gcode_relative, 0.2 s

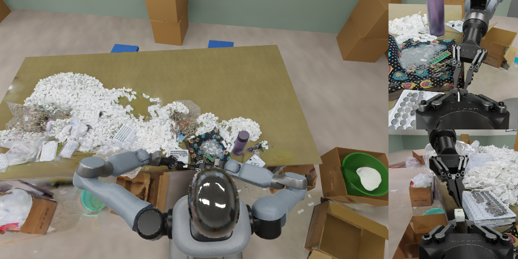R 389 85 30, 21 90 -37, 97 -23 1, 17. L 393 110 59, 3 -82 -58, -100 -3 0, 4. Camera -86 41 1325, 50 0 -86, -4 -100 -2

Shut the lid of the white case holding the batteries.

T1 G91 G1 X0.5 Y-16.8 Z13.2 A0.1 B0.1 C0.1 S10.2
T2 G91 G1 X0.9 Y7.1 Z5.4
